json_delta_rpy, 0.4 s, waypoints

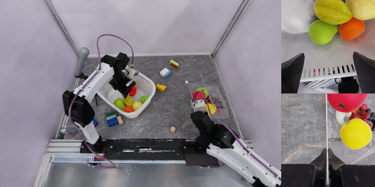R 162 -294 122, 82 -13 -55, 10 -92 37, 2. L 294 159 163, 6 -13 -99, -70 -72 6, 83. Camera -112 15 853, 50 3 -87, 1 -100 -3

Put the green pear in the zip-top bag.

{"right": {"position": {"x": 0.0, "y": 0.1, "z": -0.1}, "grip": 0.00}, "left": {"position": {"x": -13.4, "y": 34.5, "z": -14.3}, "rotation": {"roll": 6.9, "pitch": 3.9, "yaw": 1.5}, "grip": 1.00}}
